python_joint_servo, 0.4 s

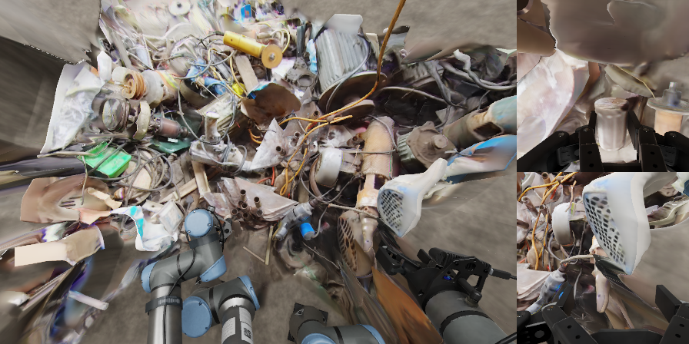R joints -72 -55 -109 -78 82 14, 378 -262 437, 49 1 -87, 2 -100 0, 87. L joints -56 -68 -145 -55 98 126, 282 287 83, -6 13 -99, -100 4 6, 35. Camera 348 85 1009, 21 6 -98, 26 -96 -1
right.servo_j([-1.252, -0.957, -1.897, -1.360, 1.429, 0.249])
right.gripper.move(0.087)
left.servo_j([-0.978, -1.184, -2.532, -0.969, 1.710, 2.203])
left.gripper.move(0.035)

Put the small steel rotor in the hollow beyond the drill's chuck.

left.servo_j([-1.048, -1.230, -2.409, -1.021, 1.702, 2.133])
left.gripper.move(0.000)
